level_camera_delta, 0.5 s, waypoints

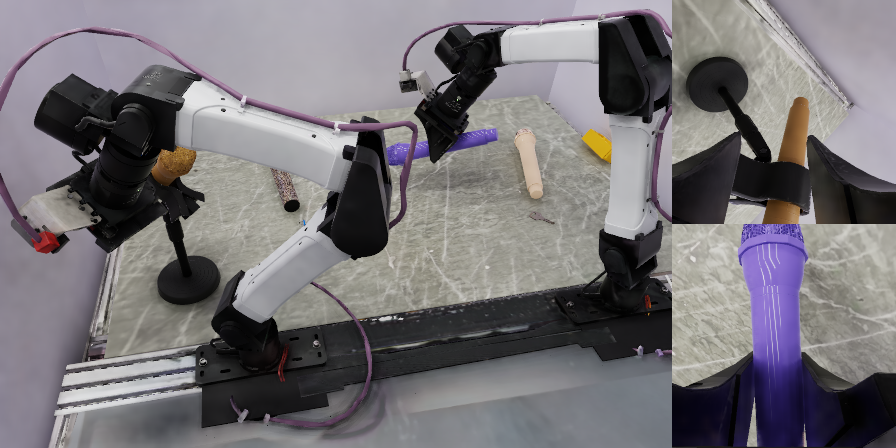R 202 577 903, -49 86 11, 40 10 91, 33. L -305 455 557, -53 83 21, -71 -56 43, 55. Camera 687, 0 65 76, 100 1 0

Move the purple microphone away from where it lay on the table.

R495495443509451537467 L507542513516489475501
